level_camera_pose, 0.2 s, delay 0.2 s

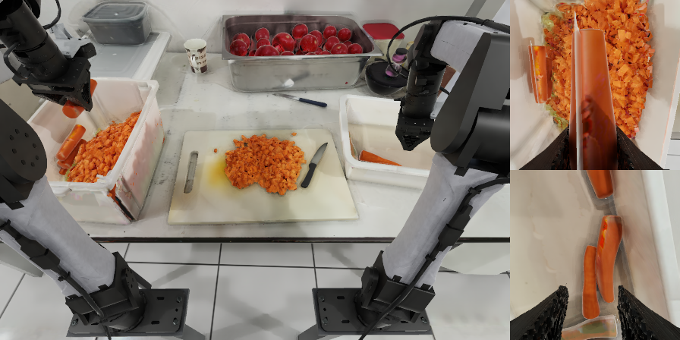R 379 442 432, 26 96 -8, -43 4 -90, 44. L -347 325 413, -5 98 18, 100 6 -3, 30. Camera 562, 1 79 61, 100 -1 0
R595610358526596492457504410044 L413581353495598518600506497030

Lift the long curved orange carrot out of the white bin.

R602618351527590467442488420044 L399591354487599509599513497000
